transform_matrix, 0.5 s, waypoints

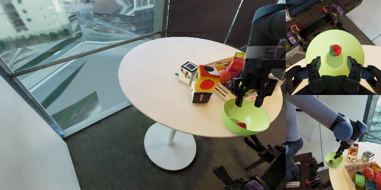R 381 -45 121, -41 27 -87, 59 80 -3, 56. Camera 320 451 501, 58 -38 -72, -55 -84 0
matrix: -0.695 0.593 -0.406 0.381 0.530 0.805 0.268 -0.045 0.485 -0.029 -0.874 0.121; gripper: 0.056

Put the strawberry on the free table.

matrix: -0.673 0.670 -0.314 0.349 0.616 0.742 0.264 -0.020 0.410 -0.016 -0.912 0.034
